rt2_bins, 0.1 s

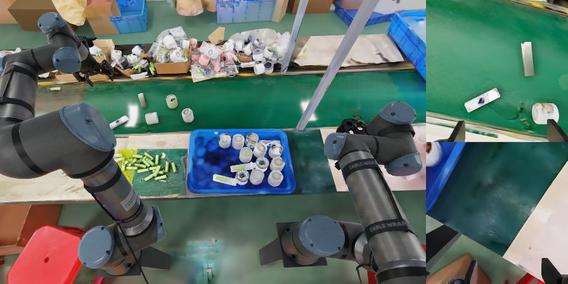R 260 -532 173, 0 0 -100, 51 -86 0, 71. L 666 449 263, 16 -6 -99, 22 -97 10, 87. Camera -98 -22 975, 51 -1 -86, -5 -100 -2

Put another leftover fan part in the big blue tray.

0 128 128 128 128 128 128 48 136 122 115 129 130 130 0
